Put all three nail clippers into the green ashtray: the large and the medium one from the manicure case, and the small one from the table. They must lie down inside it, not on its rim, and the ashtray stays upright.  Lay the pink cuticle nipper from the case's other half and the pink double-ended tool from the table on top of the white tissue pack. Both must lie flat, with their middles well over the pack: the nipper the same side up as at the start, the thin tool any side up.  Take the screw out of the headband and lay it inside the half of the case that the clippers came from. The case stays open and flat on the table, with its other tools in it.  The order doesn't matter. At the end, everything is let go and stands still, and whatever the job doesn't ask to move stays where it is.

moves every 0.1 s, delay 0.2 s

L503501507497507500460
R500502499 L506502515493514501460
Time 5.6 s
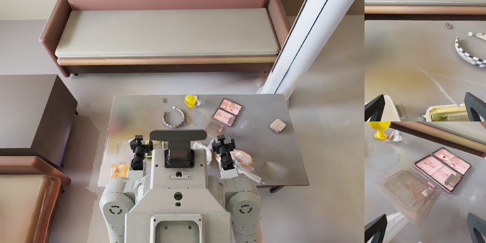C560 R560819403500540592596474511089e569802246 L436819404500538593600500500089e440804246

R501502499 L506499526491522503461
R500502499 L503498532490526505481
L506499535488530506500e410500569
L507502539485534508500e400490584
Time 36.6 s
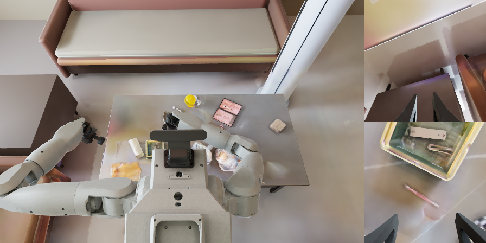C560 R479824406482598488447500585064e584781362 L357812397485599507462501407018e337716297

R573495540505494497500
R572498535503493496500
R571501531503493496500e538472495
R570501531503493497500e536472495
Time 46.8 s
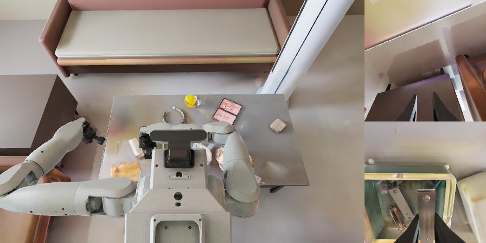C560 R445833392501600499400501491016e552767380 L357812397485599507462501407018e337716297

R502499503
R502499503
R501499502
hold
R502500503
R504501503
R504505503
R503509502
R501511500
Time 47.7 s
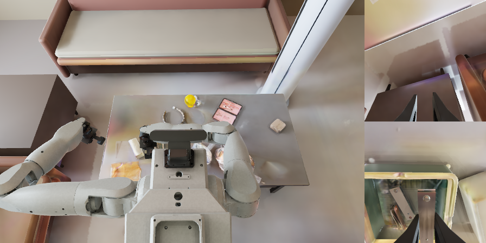C560 R446834392500600499400500491016e553768380 L357812397485599507462501407018e337716297

R501512500e500512491
R501514498e499515489
R500518495
R500511496
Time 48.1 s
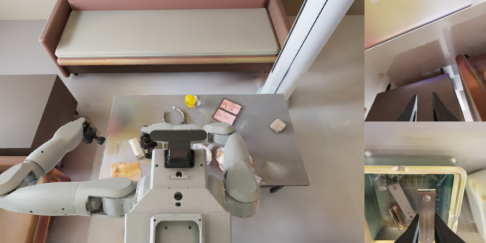C560 R446837394500600500400500491016e553769379 L357812397485599507462501407018e337716297

R500504499
hold
hold
hold
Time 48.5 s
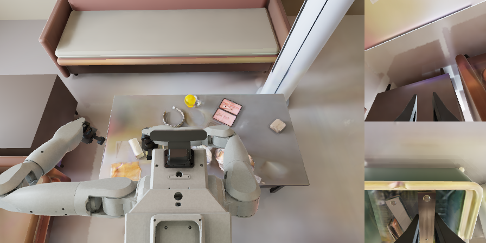C560 R447841393501600499400501492016e553772377 L357812397485599507462501407018e337716297

R500500500500500501514
R500500500500500501510
R500500500500500500509
hold
hold
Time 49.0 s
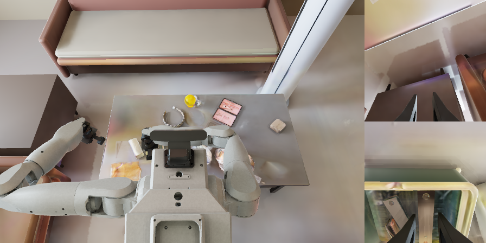C560 R447841393500600499400500492025e553772377 L357812397485599507462501407018e337716297

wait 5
R504486501
R508472502500501500500
R530468512500505501500
R553472525501510500500
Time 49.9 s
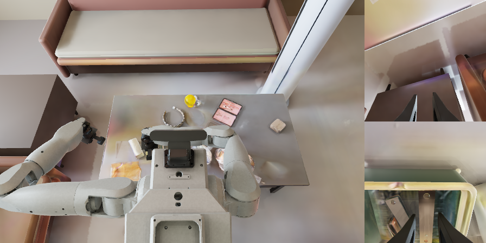C560 R447839392500600498400500491025e555772377 L357812397485599507462501407018e337716297

R573489530501512498500
R579500532501513498500
R560517522500510499500e550494491
R543529514500508500500e533501489
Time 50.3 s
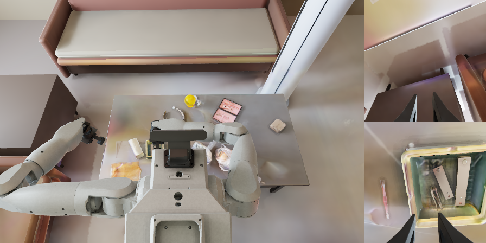C560 R460828398498600499400498499025e568768379 L357812397485599507462501407018e337716297

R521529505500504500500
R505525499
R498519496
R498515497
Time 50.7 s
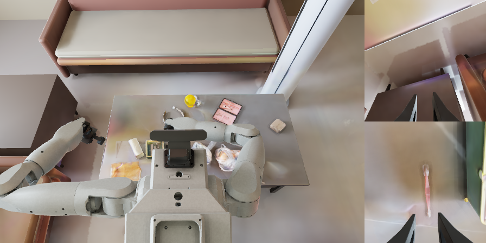C560 R480837407500600500401500511025e582767375 L357812397485599507462501407018e337716297

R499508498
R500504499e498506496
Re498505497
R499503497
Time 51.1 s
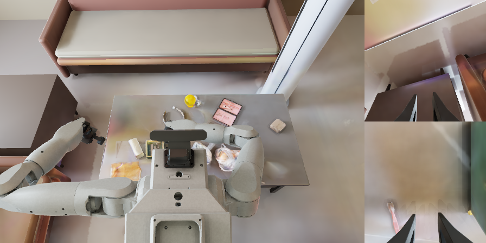C560 R479842405499600500401499511025e582769374 L357812397485599507462501407018e337716297

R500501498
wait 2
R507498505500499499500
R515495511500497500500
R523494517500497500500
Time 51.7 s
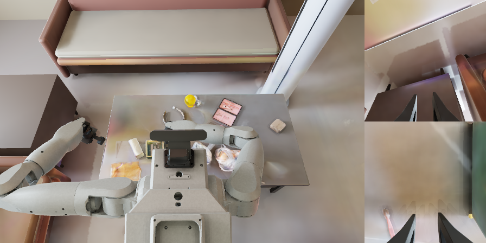C560 R479843405499600500401499510025e582770373 L357812397485599507462501407018e337716297

R530494522500497500500
R529496523
R524498520501498500500
R515503512e507502495
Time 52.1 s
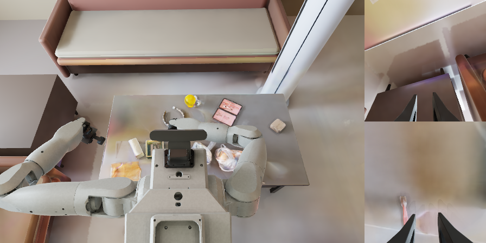C560 R486842409500600499400500504025e586768373 L357812397485599507462501407018e337716297

R508506507e503506494
R503505503
R501505497
R500503497
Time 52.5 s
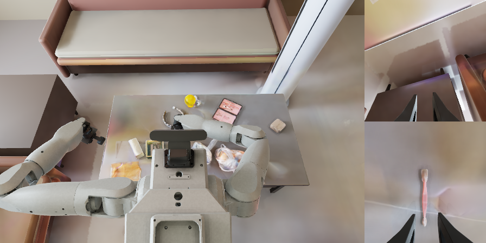C560 R492841416499600501400499504025e590767372 L357812397485599507462501407018e337716297

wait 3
R500502497
R500503494
R500504494
R500506496
